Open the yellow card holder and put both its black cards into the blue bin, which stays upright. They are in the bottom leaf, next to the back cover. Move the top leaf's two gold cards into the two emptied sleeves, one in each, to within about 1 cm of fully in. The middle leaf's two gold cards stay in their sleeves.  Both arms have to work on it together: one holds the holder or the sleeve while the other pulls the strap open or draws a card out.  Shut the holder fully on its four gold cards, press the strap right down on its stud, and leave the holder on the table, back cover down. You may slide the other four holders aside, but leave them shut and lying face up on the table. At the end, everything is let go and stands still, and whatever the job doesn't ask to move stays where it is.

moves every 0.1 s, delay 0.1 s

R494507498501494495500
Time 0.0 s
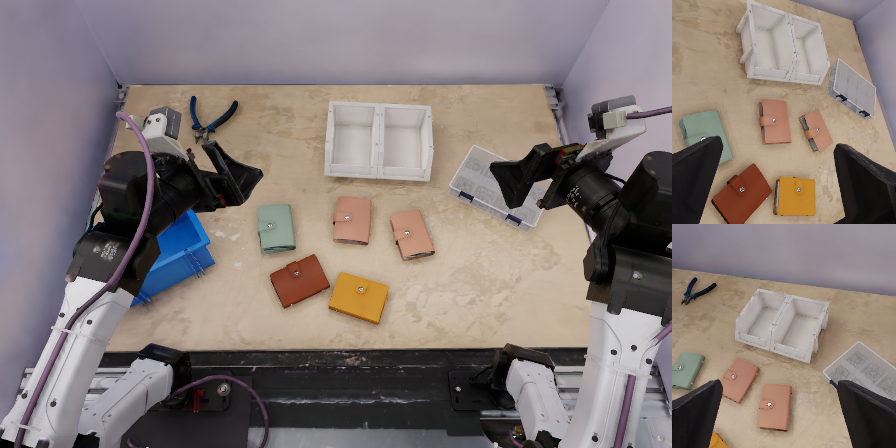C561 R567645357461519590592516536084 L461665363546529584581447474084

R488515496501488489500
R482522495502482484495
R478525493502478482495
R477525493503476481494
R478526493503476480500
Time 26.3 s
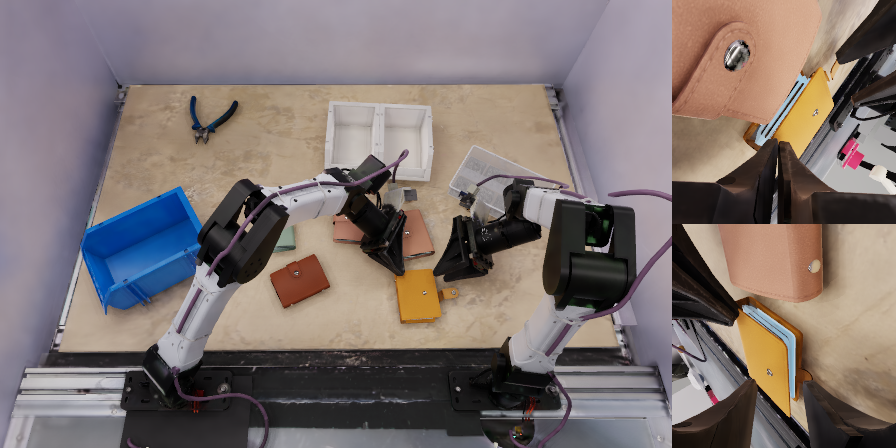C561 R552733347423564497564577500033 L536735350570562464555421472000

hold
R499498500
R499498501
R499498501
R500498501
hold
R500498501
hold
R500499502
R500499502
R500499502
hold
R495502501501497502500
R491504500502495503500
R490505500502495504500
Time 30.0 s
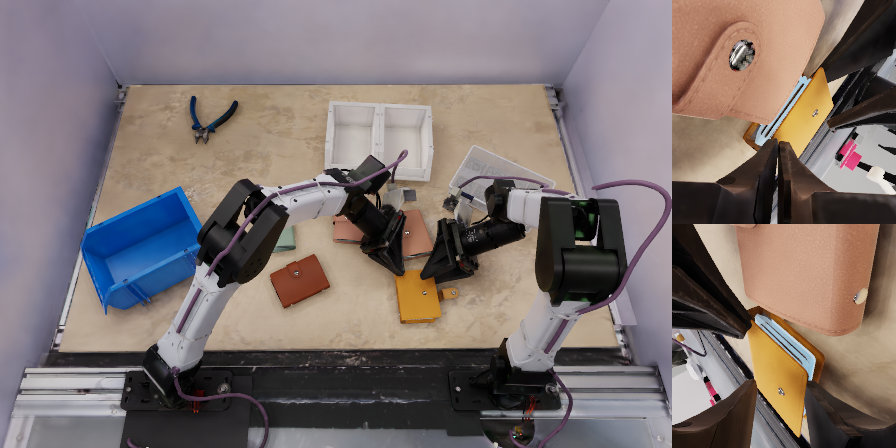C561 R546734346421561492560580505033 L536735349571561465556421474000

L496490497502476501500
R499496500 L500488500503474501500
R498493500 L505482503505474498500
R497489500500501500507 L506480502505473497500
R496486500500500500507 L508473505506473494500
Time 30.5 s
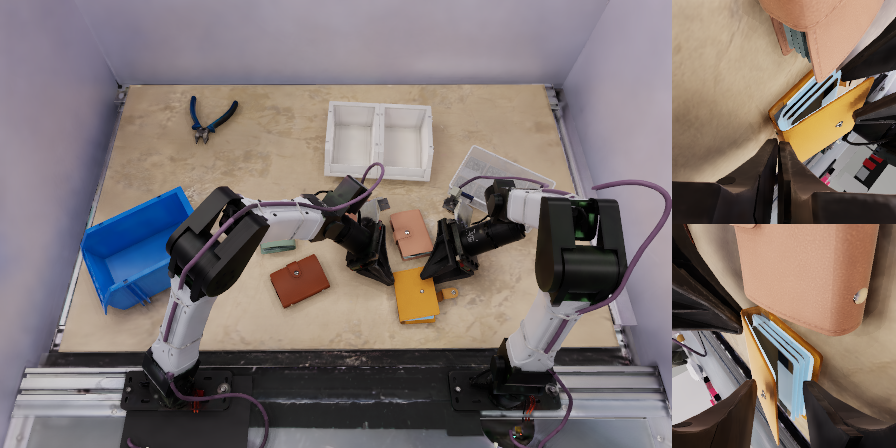C561 R546734346421561492560580504034 L530738345572567483567426493000

R496486500500500500505 L502465506508476493514
R497487501 L495459507509480493506
R498489502 L484460503508486495507
R499490504 L476463499507492497500
R499490504503500500500 L473469496506496498500
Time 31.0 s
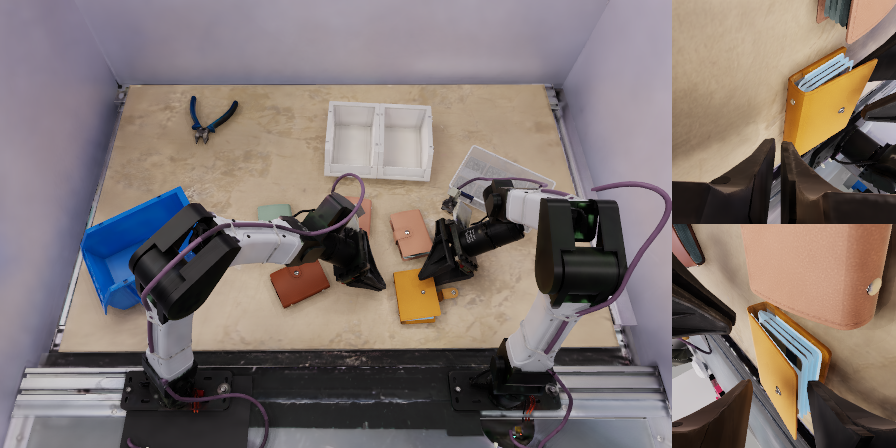C561 R545733345421560490561580502040 L524734342571571502570429508005

R499490504503500500500 L467475492504498500506
R499491505503500500500 L463480492503499501505
R499494504 L463482491504500502500
R499497503 L475484494504502500500
L480485494505502500505
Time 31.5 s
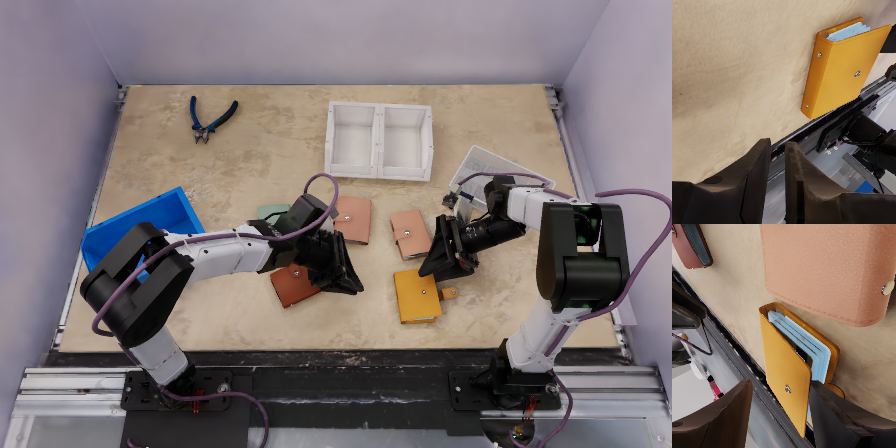C561 R545731346421561492561579504040 L511728338567574505573433511010

L482488495504503499505
L481489494504502499500
L484487496505502498500
L488486497505502498500
L491487498505502498500
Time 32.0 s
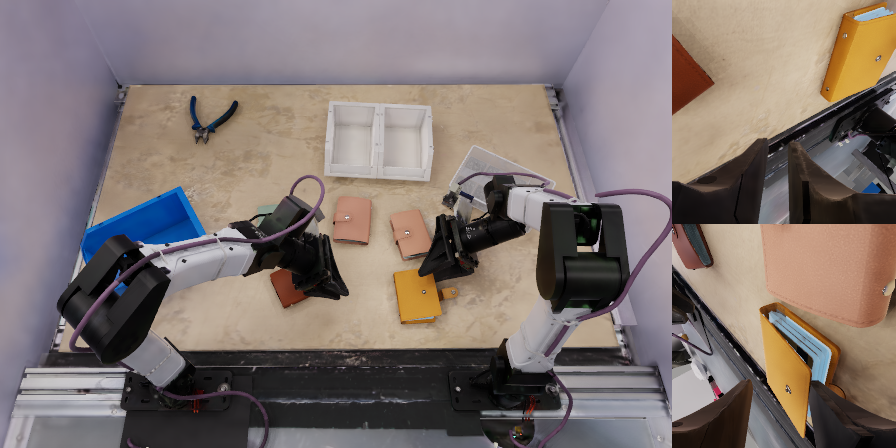C561 R545731346421561492561579504040 L504727335564577504576436511015

L491488499504502498500
L491489499504502497500
L490489499505502497500
L493489499505502497500
L496489500505502496500
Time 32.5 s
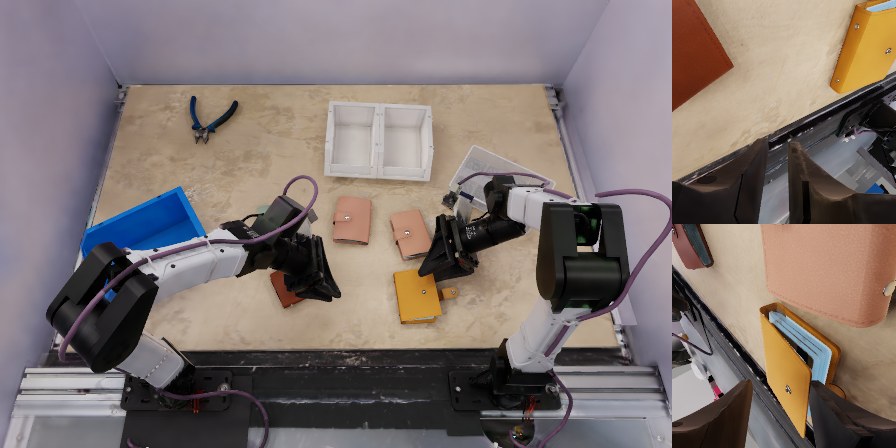C561 R545731346421561492561579504040 L500726334562578504578438511015

L500490501505502496500
L500491502505502496500
L501490503505502496500
L501490503505502495500
L502490503504501496500
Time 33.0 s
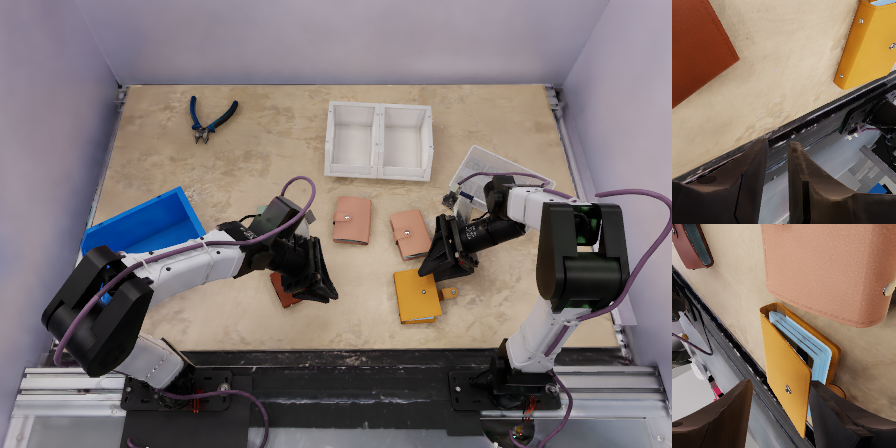C561 R545731346421561492561579504040 L499726333562578504578438510015

L502493502503501496500
L504495502502501497500
L503498501
L503498501
L502499500
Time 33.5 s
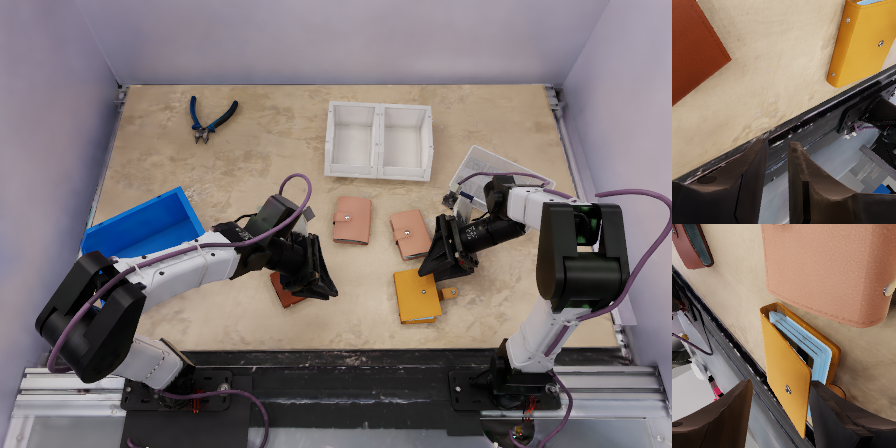C561 R545731346421561492561579504040 L499724334564577507576436507015

hold
hold
hold
hold
R493495498501500495507
R486489497501500491507
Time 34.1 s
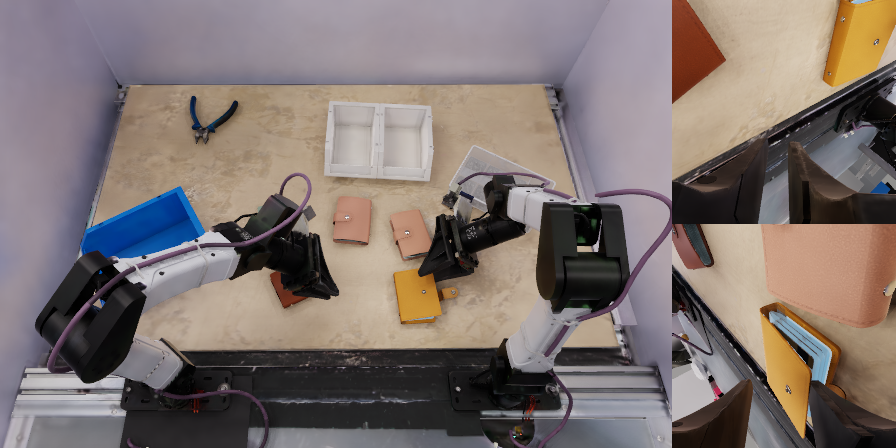C561 R544731346421561492561579504041 L499724334565576506575435506015

R478486496502500486511
R477487497503501482506
R476493499502503479508
R476499503501505477500
R474505506502506477500
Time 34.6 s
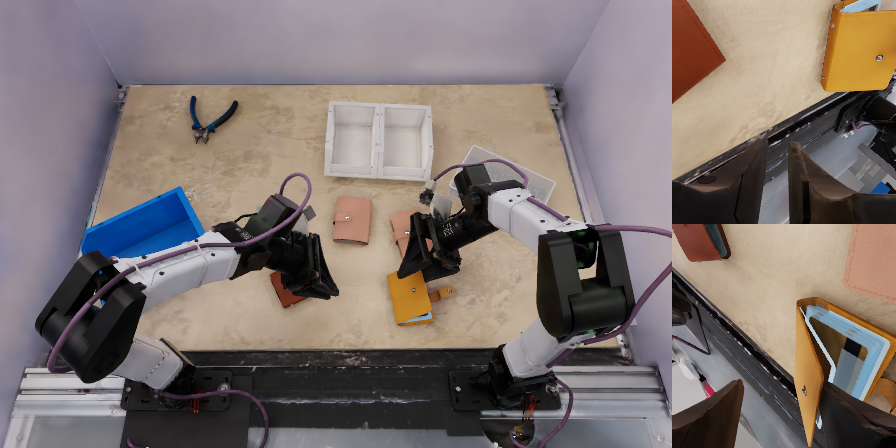C561 R533724342430570488570571509054 L499724334565576506575435506015

R474509508503507478500
R474513509504508482500
R474515510504508485500
R474519512504508488500
R473522513504507490500
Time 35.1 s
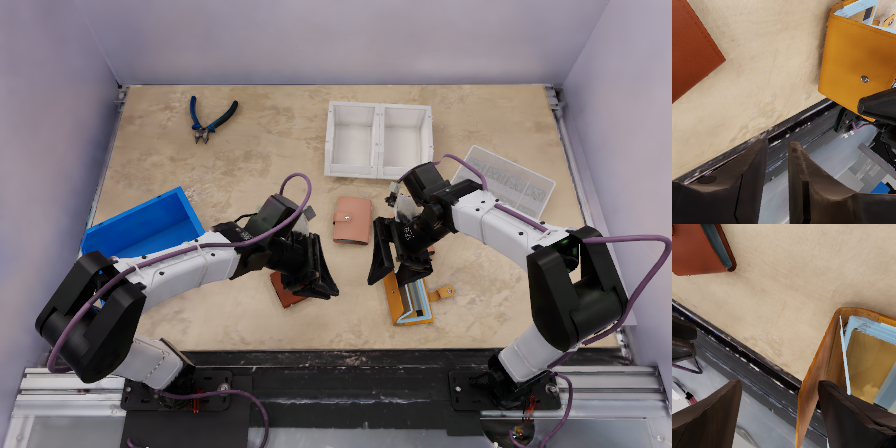C561 R521725339444582488582557509056 L499724334565576506575435506015

R476525514504506492500
R479526514505506494500
R487521514505506497494
R493516513506505499494
R514501508505504504474
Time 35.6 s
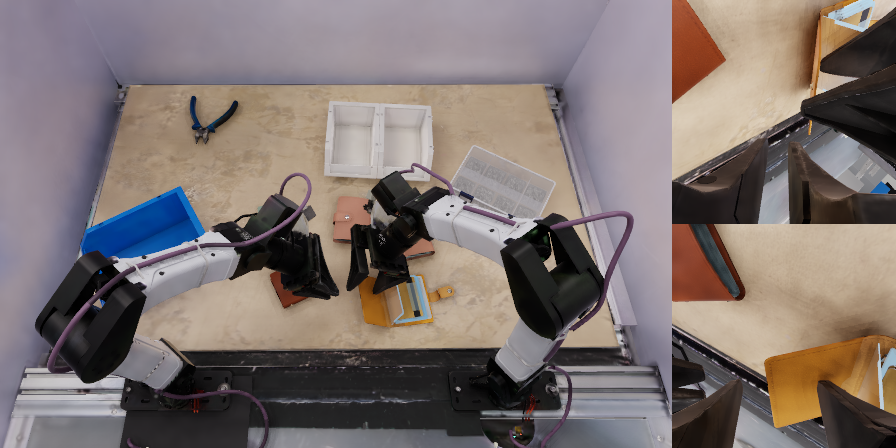C561 R512730339448585489584553507052 L499724334565576506575435506015

R534490502503503507478
R547491495502503508475
R551493495503501509489
R546502489503498507492
R546510483501496506490
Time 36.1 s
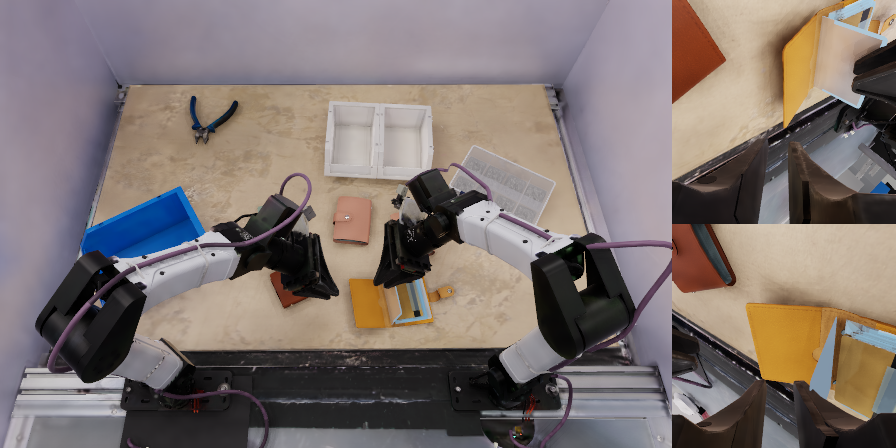C561 R523726340439579494579561503019 L499724334565576506576435506015

R546512483500496506491
R544510484501496506493
R532508487502495505500
R527508485502494503490
R523507485502494503491
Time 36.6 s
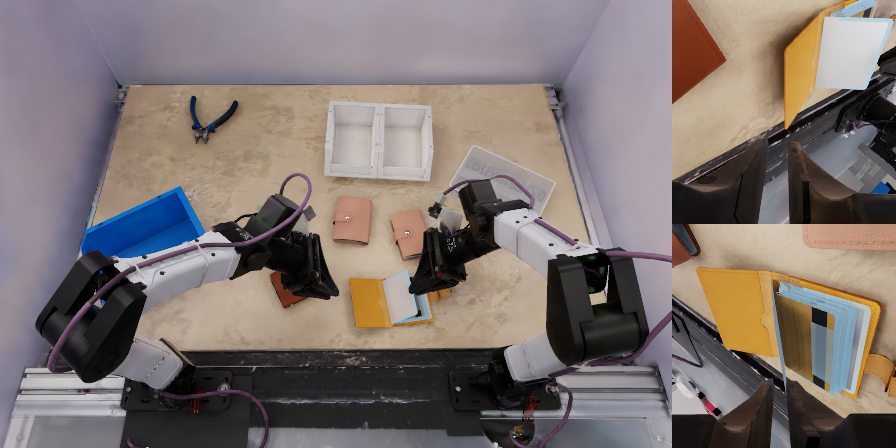C561 R538728337433574494574567501006 L499724334565576506576435506015

R523507486501496503500
R522507488501497502500
R517507487500497502500
R514507487500497501500
R513508487499497501500
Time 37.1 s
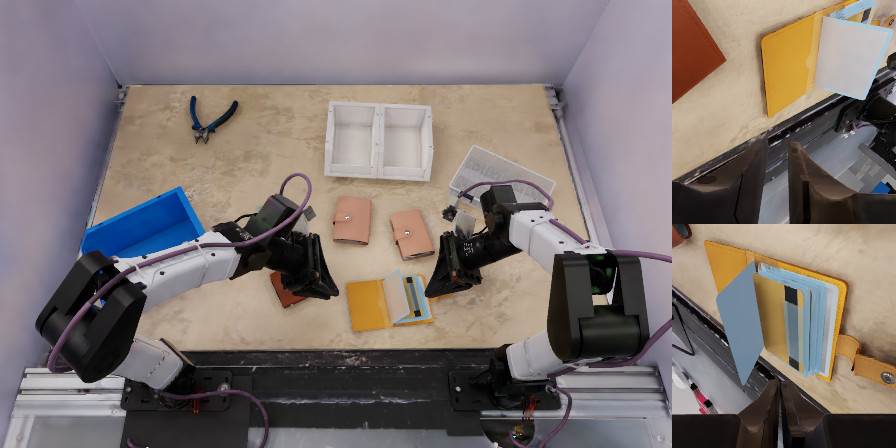C561 R545728335430571495571570505000 L499724334565576506576435506015

R513508488
R513508489498498501500
R511508489497498501500
R508508489497498501500
R505507490497498500500
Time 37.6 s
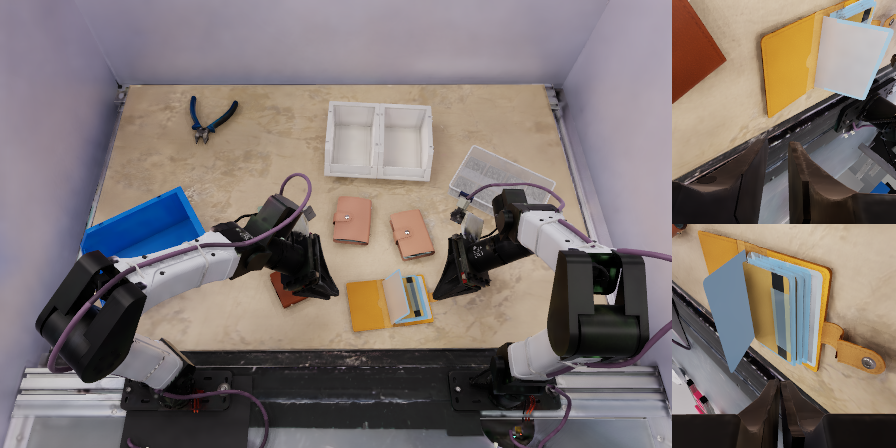C561 R548728334429570495570571506000 L499724334565576506576435507015

R503507491
R503507491
R503507492
R503506492
R502505495
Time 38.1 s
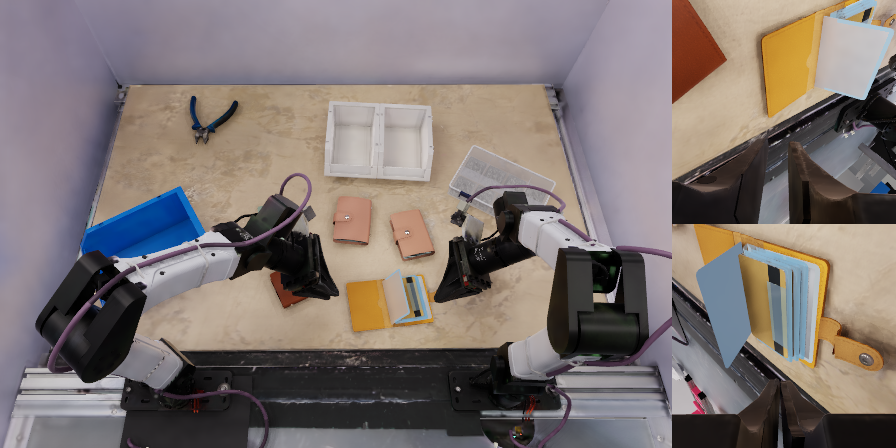C561 R549729333429570493570571507000 L499724334565576506576435507015

R502503497
R501501499
hold
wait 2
R486500503500500501500
R472500507499499502500
